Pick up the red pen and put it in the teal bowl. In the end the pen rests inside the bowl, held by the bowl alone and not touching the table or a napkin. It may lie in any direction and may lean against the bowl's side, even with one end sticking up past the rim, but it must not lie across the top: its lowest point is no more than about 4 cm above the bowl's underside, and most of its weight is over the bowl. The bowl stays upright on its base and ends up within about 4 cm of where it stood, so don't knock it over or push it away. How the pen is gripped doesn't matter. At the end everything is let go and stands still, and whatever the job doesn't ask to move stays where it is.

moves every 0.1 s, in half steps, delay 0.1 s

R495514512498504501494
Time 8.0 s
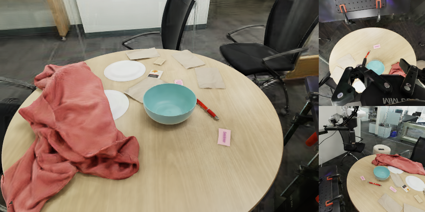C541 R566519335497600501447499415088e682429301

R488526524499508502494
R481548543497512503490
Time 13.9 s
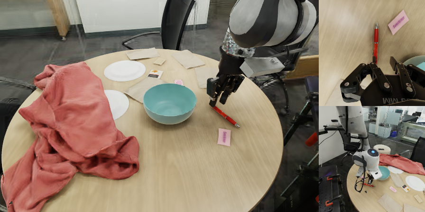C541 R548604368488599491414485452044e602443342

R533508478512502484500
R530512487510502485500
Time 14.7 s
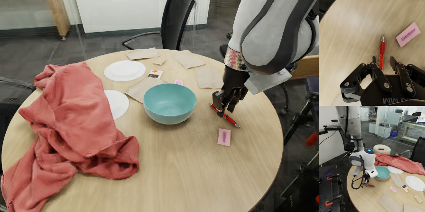C541 R553609363499600498414498450044e595446332

R499514504
R499512504
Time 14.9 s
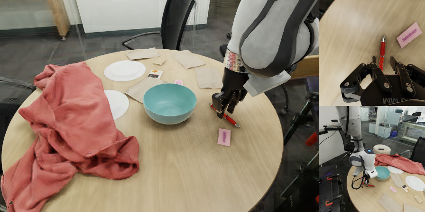C541 R553610363499600498414499450044e594447332

R499508504
R499504504
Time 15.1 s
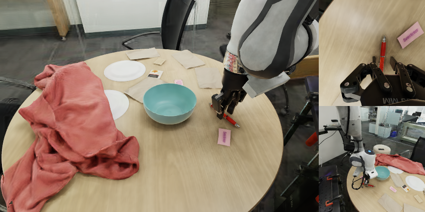C541 R553611363500600498414499450044e593447332

hold
hold
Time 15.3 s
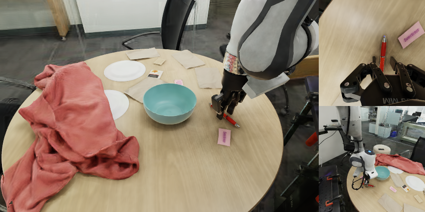C541 R553612363500600498414499449044e593448333

hold
hold
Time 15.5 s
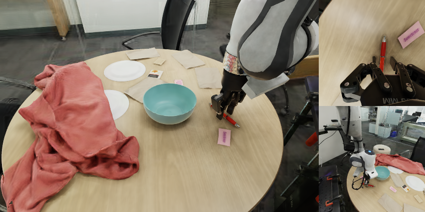C541 R553612363500600498414499450044e593448333

R501500504502502499460
R501500502502502499460
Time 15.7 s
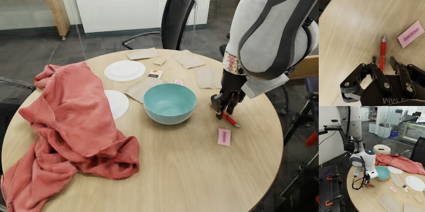C541 R553612364500600499413499450042e593448333

R502500499502500499460
R502500499502500499469
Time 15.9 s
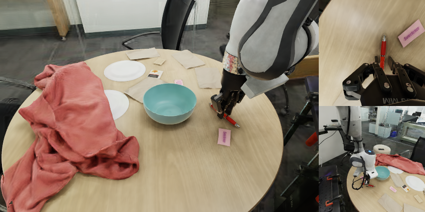C541 R553612364500600499413500451027e593448333

R501500498500500500478
R501500498500500500486
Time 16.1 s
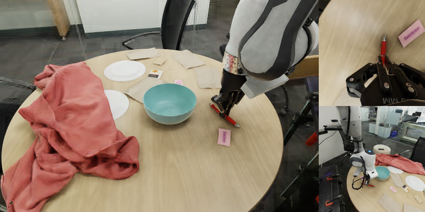C541 R553612364500600499413500451012e593448332

R502500499500500500490
R502500499500500500490
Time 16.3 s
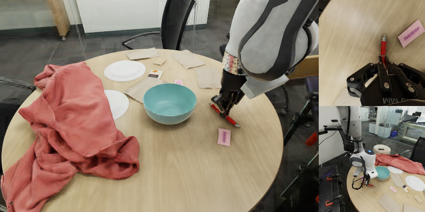C541 R553612364500600499413500451011e593448332

R502500499500500500490
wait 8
R502486499
R499472498
R489444499
R480418497
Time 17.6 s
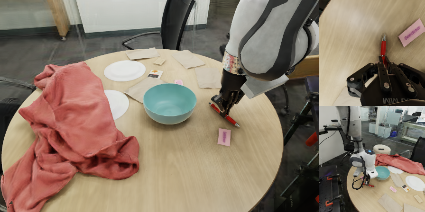C541 R553611365500600500413501451011e593447331

R454390493
R435370490
